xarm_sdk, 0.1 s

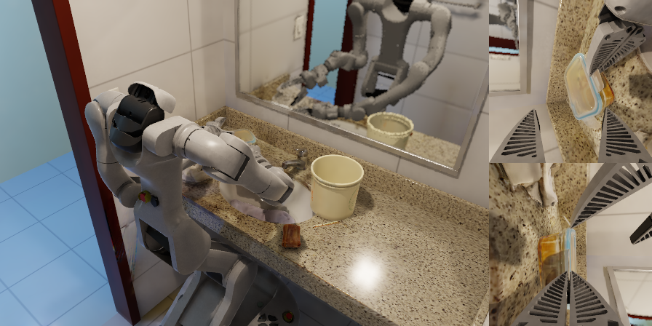R 621 222 68, 50 85 -14, 8 12 99, 1. L 563 284 135, 79 39 -47, -41 -23 -88, 119. Camera -623 -839 1087, 63 53 -56, 64 -77 0
right.set_servo_cartesian([620.6, 221.7, 68.1, 98.0, -0.3, 149.4])
right.set_gripper_position(9)
left.set_servo_cartesian([562.8, 283.6, 135.4, -117.7, -1.5, -63.1])
left.set_gripper_position(844)

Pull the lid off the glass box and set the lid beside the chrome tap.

right.set_servo_cartesian([620.4, 221.9, 68.1, 98.1, -0.3, 149.3])
right.set_gripper_position(0)
left.set_servo_cartesian([567.9, 283.4, 138.5, -118.2, -0.1, -62.7])
